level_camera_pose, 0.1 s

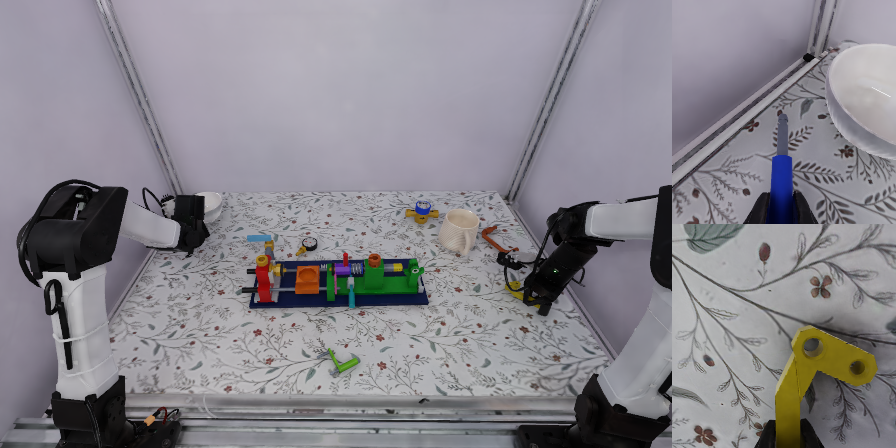R 449 633 467, -15 99 5, 76 8 65, 11. L -449 600 689, -53 50 68, 78 -3 63, 12. Camera 660, -1 64 77, 100 2 0
R612658367485599505576508565011 L388650422447550568578497563012

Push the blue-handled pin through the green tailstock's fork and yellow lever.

R608656372486599508577505564000 L394644417448551568577496563000
